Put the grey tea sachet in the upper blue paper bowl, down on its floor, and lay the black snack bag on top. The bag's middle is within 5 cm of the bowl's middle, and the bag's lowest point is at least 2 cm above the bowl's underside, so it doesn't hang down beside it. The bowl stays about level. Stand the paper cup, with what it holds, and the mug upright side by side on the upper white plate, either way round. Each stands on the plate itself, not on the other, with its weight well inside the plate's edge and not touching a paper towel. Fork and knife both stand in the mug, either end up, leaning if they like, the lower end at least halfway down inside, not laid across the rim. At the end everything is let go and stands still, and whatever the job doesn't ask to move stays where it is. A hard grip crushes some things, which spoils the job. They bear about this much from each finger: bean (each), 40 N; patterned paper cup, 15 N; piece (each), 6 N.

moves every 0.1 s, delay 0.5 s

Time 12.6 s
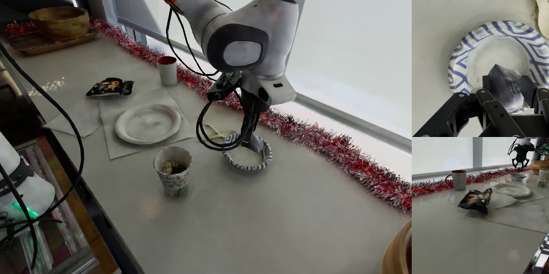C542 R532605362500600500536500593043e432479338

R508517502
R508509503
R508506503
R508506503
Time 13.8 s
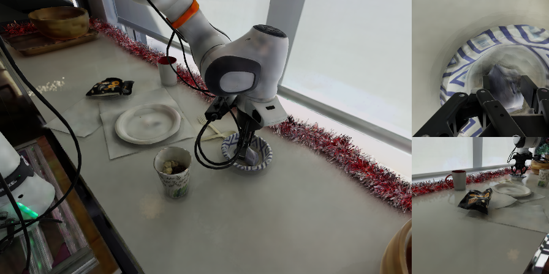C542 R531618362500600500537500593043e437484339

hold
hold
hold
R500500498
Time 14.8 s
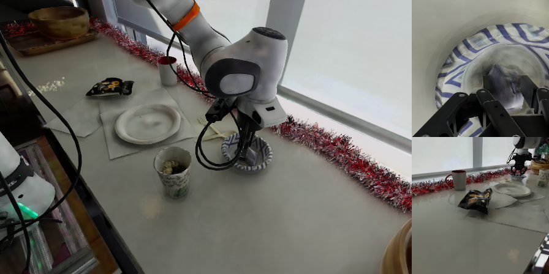C542 R532619363500600500537499593043e438485340

R499494500500500501540
R499482500499500501540
R498472499499499501538
R493452494501500504529
R487436489503500508521
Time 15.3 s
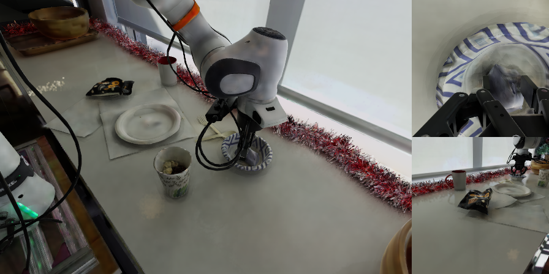C542 R532619363500600500537500593043e438485340

R471442471508501521512
R458454455513503532500
R452471442517504539500
R453485437520504542500
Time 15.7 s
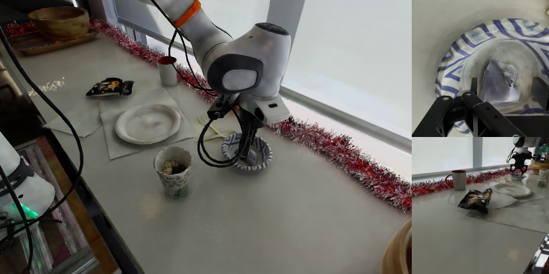C542 R533616363500600500537500593072e437484339

R456494439521504542500
R460500443521504543500
R467503451518503539500
R473503457516503535500
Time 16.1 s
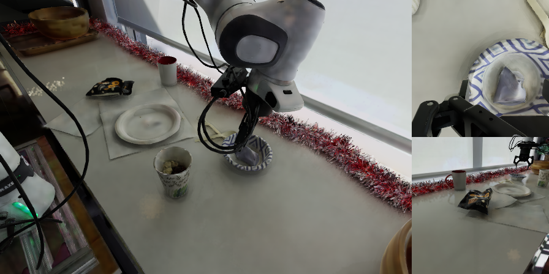C542 R524600356477597508538501592088e434481335

R482503467512502526500
R488501475508501520500
R496499484504501512500
R501497491501500507500
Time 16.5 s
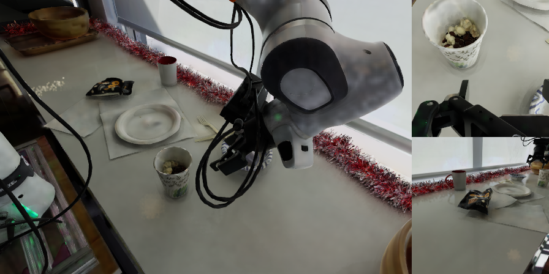C542 R507595337439574529542499591088e443488325

R503496495499500503500
R502496496
R501497496
R500498496
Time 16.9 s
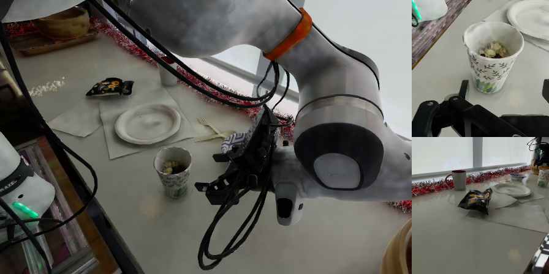C542 R500596327423550539544498590088e453502317

R499499496
R499500496
R499501496
R499501497
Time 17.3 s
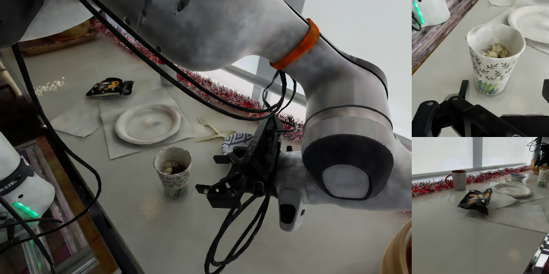C542 R500595326421547539543498590088e455505316

R499500498
R499500498
hold
hold
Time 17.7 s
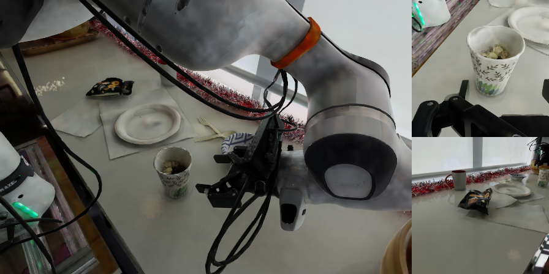C542 R500595326421547539544499590088e455505316

hold
hold
hold
hold
